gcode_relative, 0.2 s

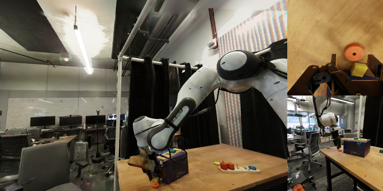R 541 199 35, 11 -26 -96, 87 49 -3, 53. Camera -57 508 389, 90 -40 15, -40 -92 -5

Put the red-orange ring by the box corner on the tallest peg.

G91 G1 X1.3 Y-1.4 Z-5.5 A-0.1 B-0.2 C0.1 S54.1
